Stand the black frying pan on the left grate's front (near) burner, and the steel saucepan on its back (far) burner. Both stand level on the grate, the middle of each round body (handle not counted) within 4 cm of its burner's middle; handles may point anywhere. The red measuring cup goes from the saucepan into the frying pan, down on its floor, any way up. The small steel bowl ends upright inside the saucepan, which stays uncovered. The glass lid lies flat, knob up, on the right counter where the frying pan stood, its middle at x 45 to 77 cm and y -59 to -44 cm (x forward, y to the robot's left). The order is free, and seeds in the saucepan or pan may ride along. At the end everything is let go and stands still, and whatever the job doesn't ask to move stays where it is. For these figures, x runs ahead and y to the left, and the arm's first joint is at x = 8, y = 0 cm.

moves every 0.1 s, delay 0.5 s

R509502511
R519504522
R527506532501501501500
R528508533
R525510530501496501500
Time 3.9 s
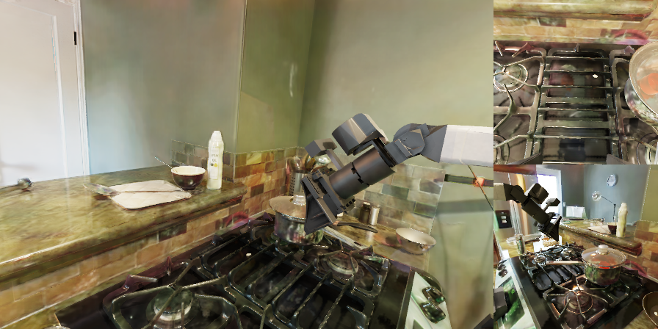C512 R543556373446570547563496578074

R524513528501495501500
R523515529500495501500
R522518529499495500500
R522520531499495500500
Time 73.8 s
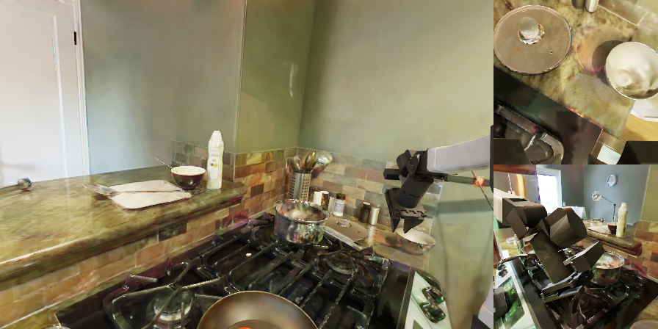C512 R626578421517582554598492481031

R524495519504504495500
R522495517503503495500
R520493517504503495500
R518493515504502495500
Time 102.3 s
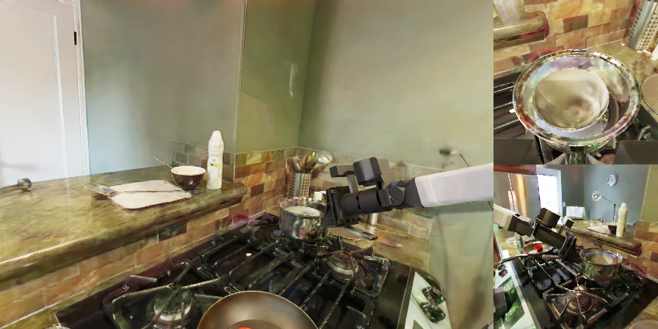C512 R564572409463548580591499542020

R498493504503500502490
R498494504503500502490
R498494504503500502490
R498494504503500502490
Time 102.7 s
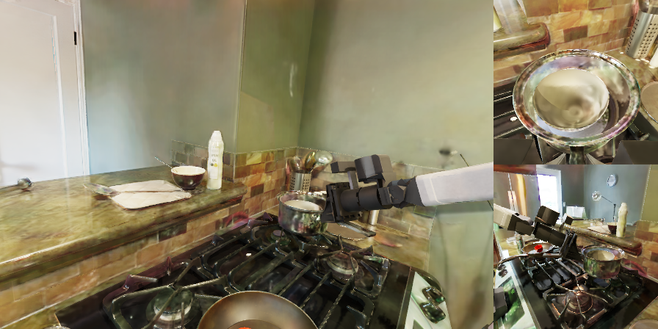C512 R563569411462544581591499542020

R498493504503500502490
R498494504503500502490
R498494504503500502490
R498494504503500502490
R498494504503500502490
R485490495503495502490
R473488486503490502490
R469486482503488502490
R461484476502483502490
R460485474501480501490
R460486472500479500490
R460487471500478500490
R460487469500478500490
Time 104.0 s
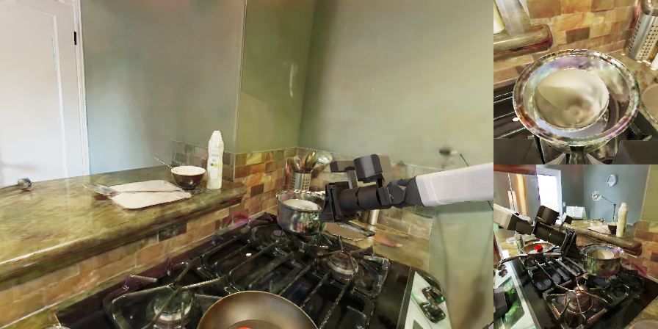C512 R560568409460543581589499545020

R459487468500479500490
R459487468500479499490
R459489469500480499490
R459492469499480499490
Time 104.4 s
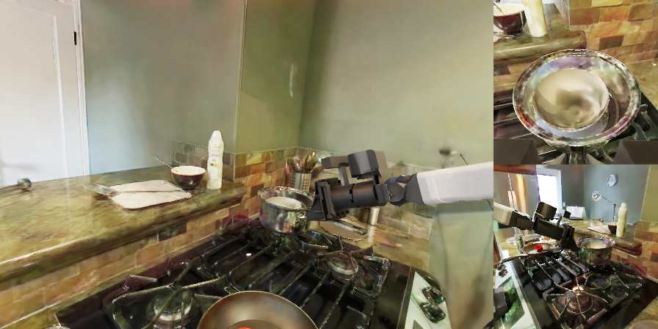C512 R549565402445542573580501560020

R459496470499481498490
R459503470498481497490
R458509470497481496490
R459511469497481496490
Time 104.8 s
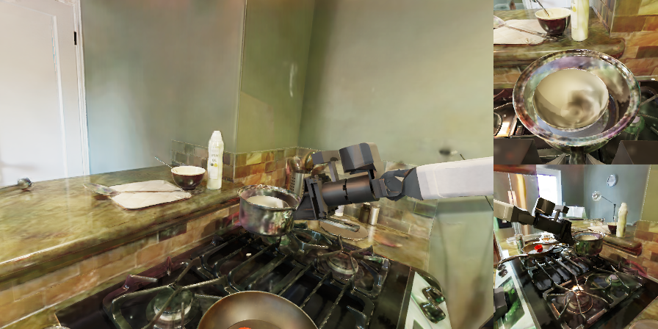C512 R537561394432541561567501574020

R460513469497480496490
R460513469497478496490
R459515469498477497490
R459518468498476497490
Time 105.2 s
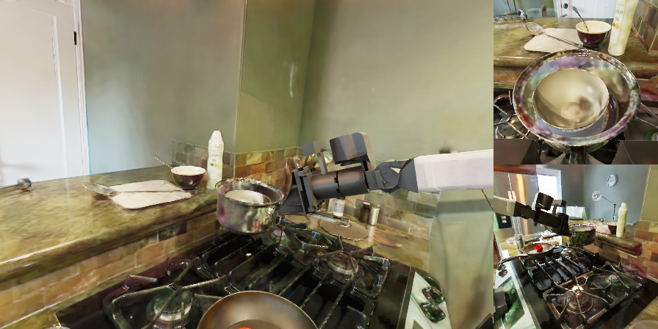C512 R525555385421538548553501585020

R460524467499475498490
R461527467499473498490
R466529472499476500490
R471527478500479501490
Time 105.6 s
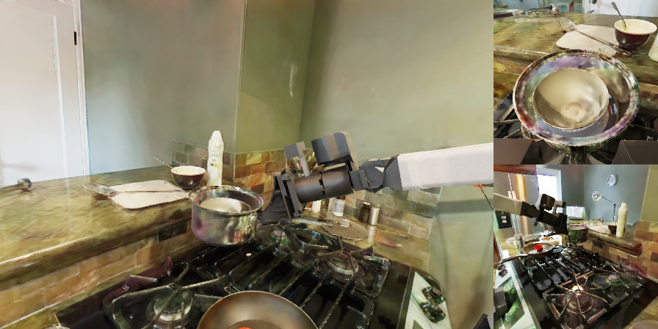C512 R513557377415541533537502593020

R476522482500483503490
R482514487501487503490
R487514489501490503490
R490517489500491502490
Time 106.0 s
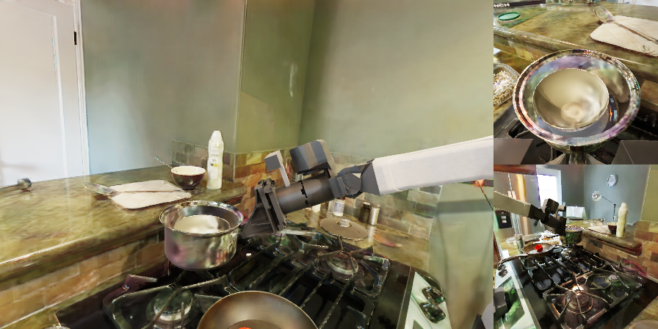C512 R503564369412545514517503598020

R492522489499492501490
R494527488498492500490
R497532487497493498490
R499532486497493497490
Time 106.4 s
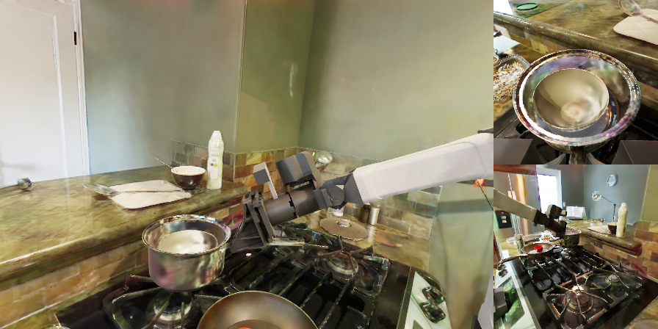C512 R498569367411544505507503600020

R499532487497493497490
R498530487497493497490
R498528488497493498490
R498526487497494498490
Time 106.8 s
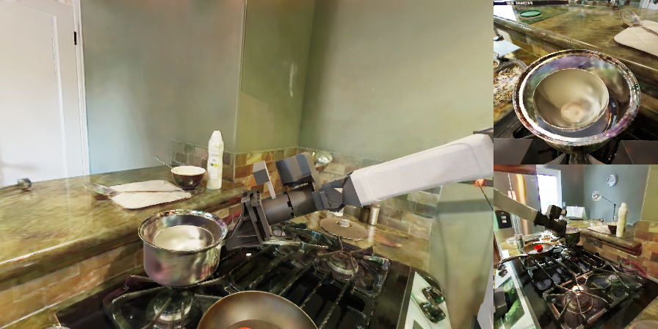C512 R496569367409540504505501600020

R499523487497494498490
R499522487497494498490
R499521487497494498490
R499522487497494497490
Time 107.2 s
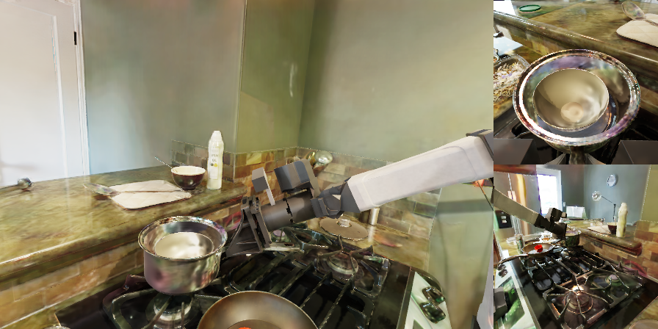C512 R496572367409541504505501600020

R500522487497494497490
R500521487497494497490
R501515490497495498490
R500505495499497499490
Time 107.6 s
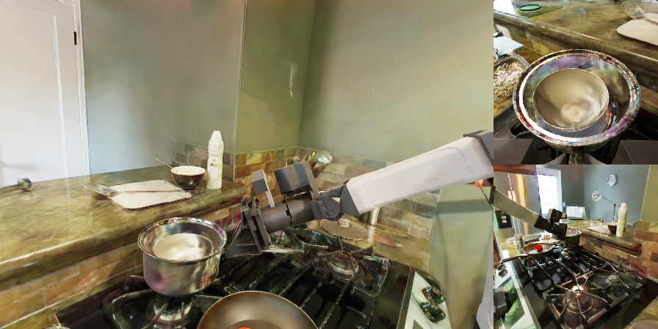C512 R496573367409541504504501600020

R500502498
hold
hold
hold
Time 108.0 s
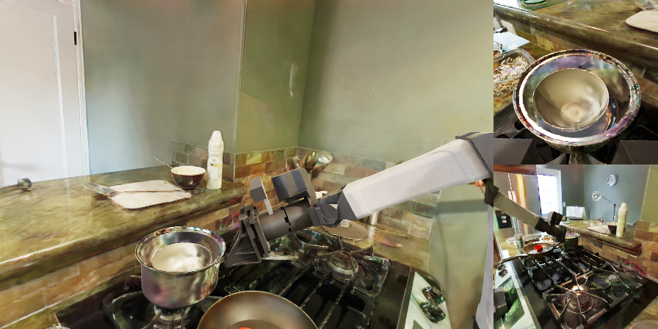C512 R496578365409543500501502600020

hold
hold
hold
hold
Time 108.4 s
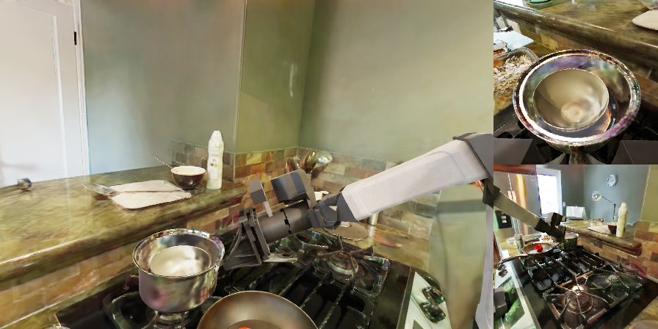C512 R496578364409542498498502600020

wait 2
R501501500499501499540
R501501500499501499540
R501502500499501499540
R509516498497502494529
R511521497496502492510
R511521497496502492507
R511521497496502492500
R511521497497501492500
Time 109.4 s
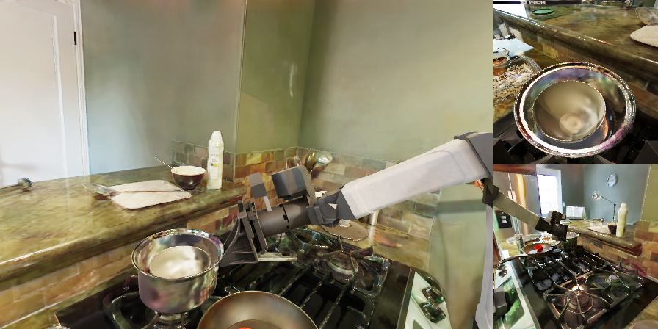C512 R493574365407537497497500600054

R511520498497501493500
R509516498498501494500
R505509500499501496500
R503489502
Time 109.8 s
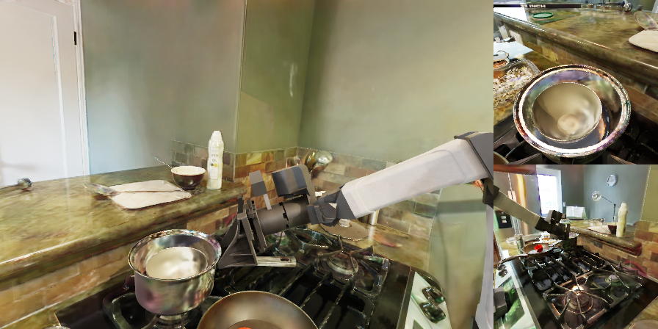C512 R493573365407536498497500600075

R503471502
R506456503501501500500
R508441504503502501500
R518441505504503498500
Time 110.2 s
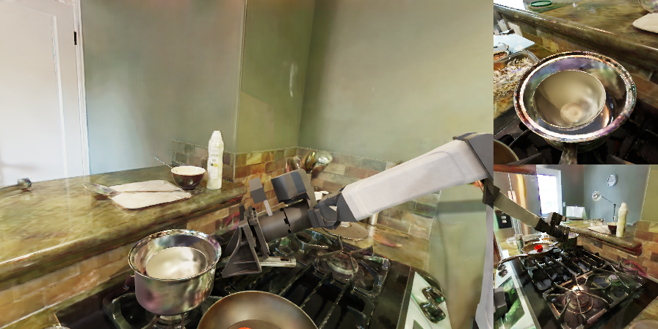C512 R495578364409542497498503600074

R528452504504505493500
R533472504503506489500
R534487505501506489500
R530495506501506490500
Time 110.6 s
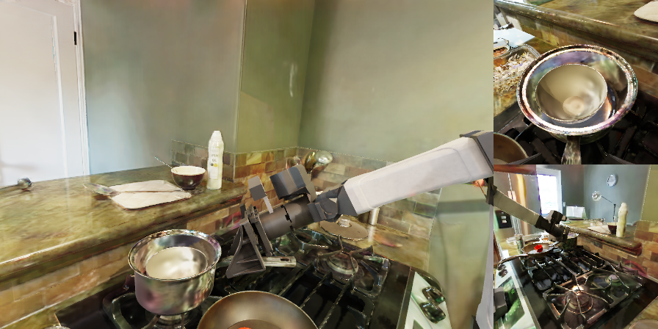C512 R498575363411546497499506600074

R524495507501505492500
R518490506502504495500
R513485506503503498500
R511482507504502500500
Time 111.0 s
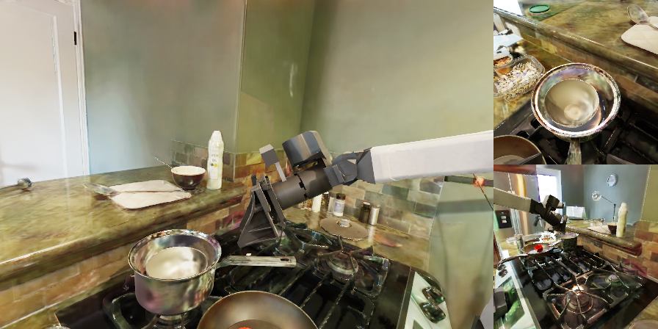C512 R504560363413549501503502600074

R509481508504502501500
R508481508504502501500
R507481507504502501500
R505482507503502502500
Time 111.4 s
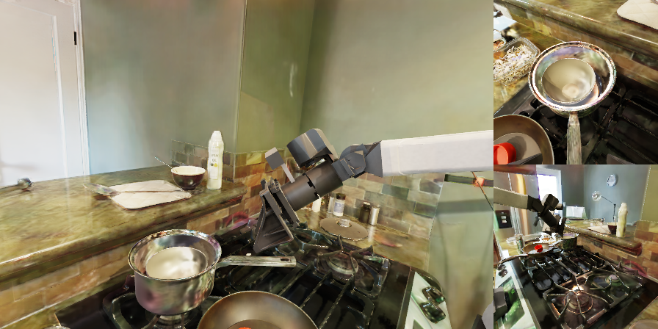C512 R511562362420559504508504600074

R502483507503501503500
R500483507503501504500
R498483507504501504500
R498483507504500504500
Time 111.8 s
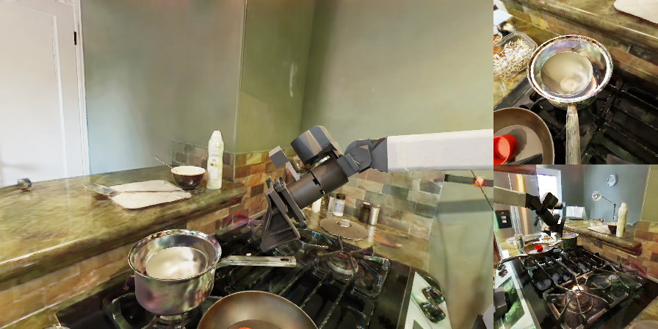C512 R515561363422562505510503599074

R497482506504500504500
R497484506503500504500
R498489503502500503500
R500496501
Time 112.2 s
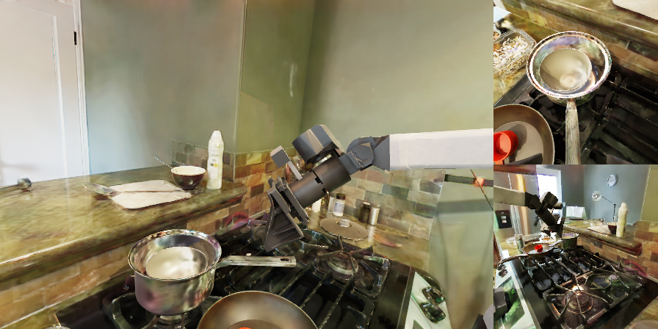C512 R516561363423564506511503599074

hold
hold
hold
hold
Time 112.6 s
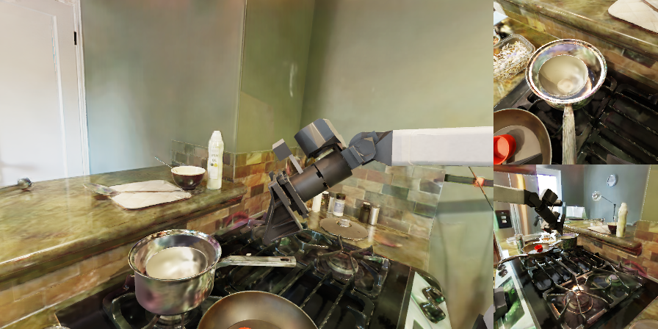C512 R516557364421561508511501599074

hold
hold
hold
hold
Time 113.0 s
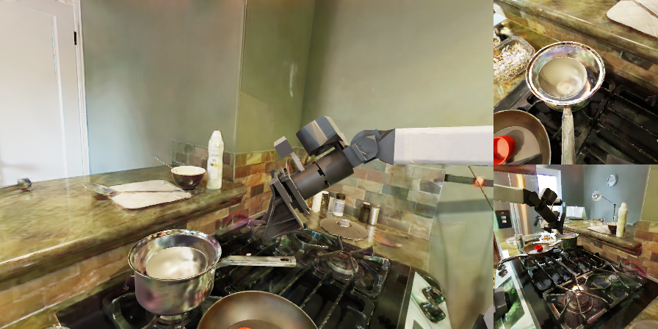C512 R516556364421561508511500599074

hold
hold
hold
hold
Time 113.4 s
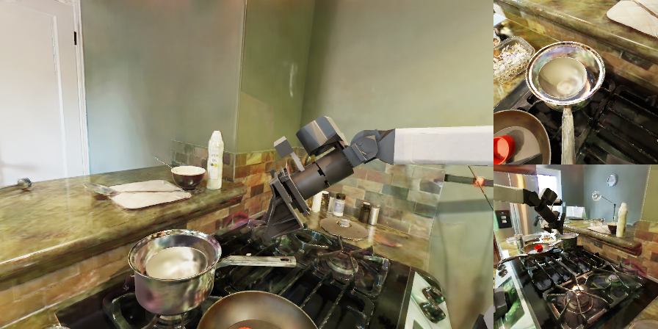C512 R516556364421561508511500599074

hold
hold
hold
R500502500
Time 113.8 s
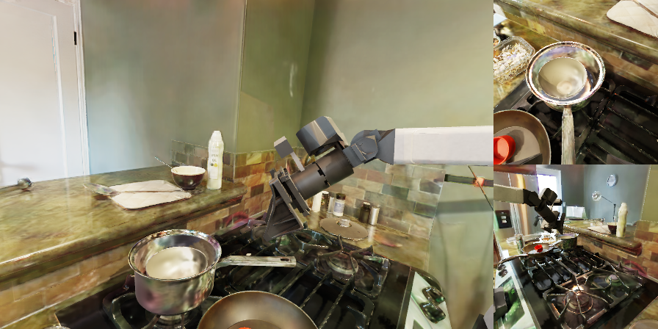C512 R516556364421561508511500599074

R500502500
R500502500
R500502500
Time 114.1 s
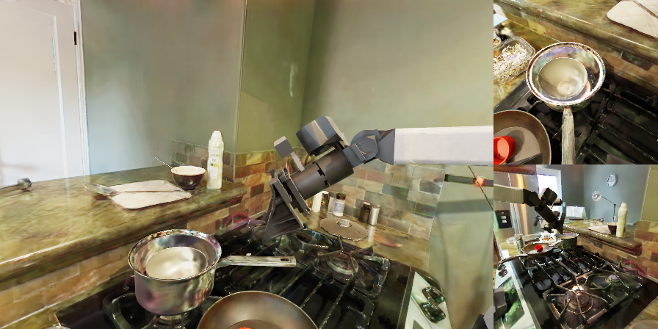C512 R516556364421560508511500599074

done
